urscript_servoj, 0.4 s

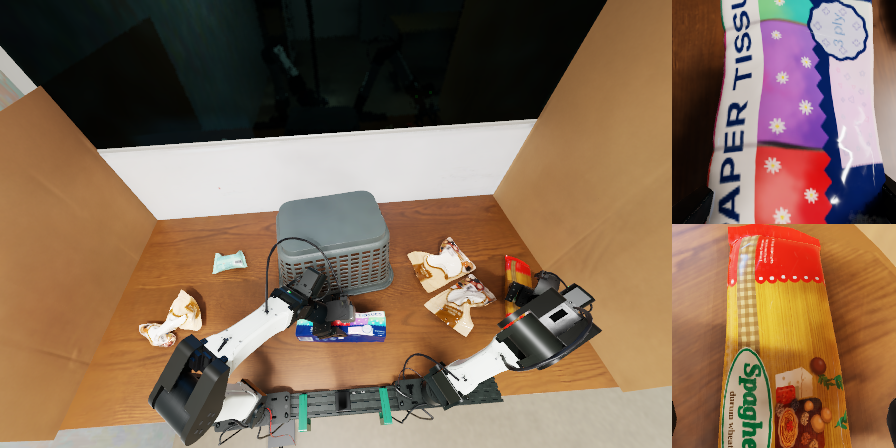R joints -67 111 60 1 -27 -27, 244 -646 68, 64 -36 -68, -50 -86 -1, 98. L joints -39 84 49 -32 36 51, 184 -16 121, -9 -65 -75, -99 11 2, 60. Camera -63 2 894, 63 -3 -77, -9 -100 -3
servoj([-1.1723, 1.9309, 1.0447, 0.0180, -0.4630, -0.4748]) # right
rq_move(1) # right
servoj([-0.6834, 1.4698, 0.8469, -0.5538, 0.6237, 0.8840]) # left
rq_move(99) # left

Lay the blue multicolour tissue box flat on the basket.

servoj([-0.5926, 1.4755, 1.1473, -0.7107, 0.7959, 0.7435]) # left
rq_move(205) # left
